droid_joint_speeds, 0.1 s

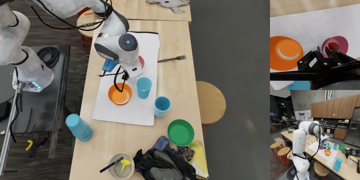R joints -14 11 5 -134 20 142 -3, 501 -49 39, 0 24 -97, 40 89 21, 31. Camera 493 -591 902, 3 45 -89, 100 -7 0

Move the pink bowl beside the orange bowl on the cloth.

[0.01, 0.00, 0.00, 0.00, -0.01, -0.01, 0.01, 0.69]
